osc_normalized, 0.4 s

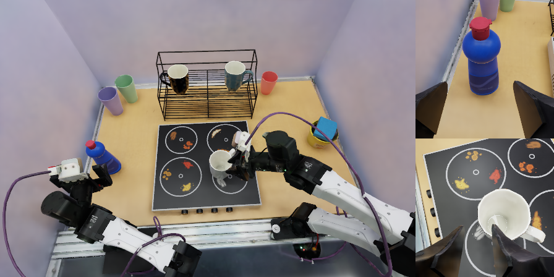R 172 -53 210, 29 87 -39, 95 -32 0, 35. L 196 405 208, 98 17 -13, 17 -99 1, 83. Camera -129 27 879, 52 -2 -85, -7 -100 -2

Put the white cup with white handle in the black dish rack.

[0.072, 0.182, -0.110, -0.008, 0.003, -0.003, 0.17, 0.000, 0.000, 0.000, 0.000, 0.000, 0.000, -1.00]
